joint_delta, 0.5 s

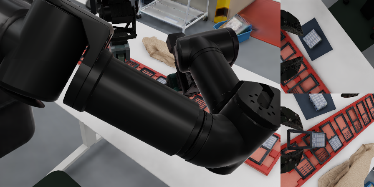R joints -49 -54 61 -114 -56 62 8, 439 -139 65, 27 40 -88, 84 -55 1, 54. L joints -94 19 -112 -90 -29 -49 -56, 370 17 89, 1 1 -100, 59 81 1, 59. Camera -182 -559 763, 55 49 -67, 67 -75 0

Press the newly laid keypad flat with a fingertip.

R643479358489307483196486 L534534504435577682419501
